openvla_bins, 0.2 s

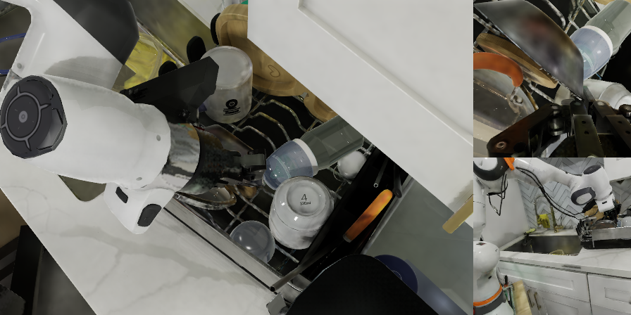R 20 28 700, 54 18 82, 84 -19 -51, 6. Camera 780, 0 -46 -89

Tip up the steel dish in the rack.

128 128 126 128 128 127 0
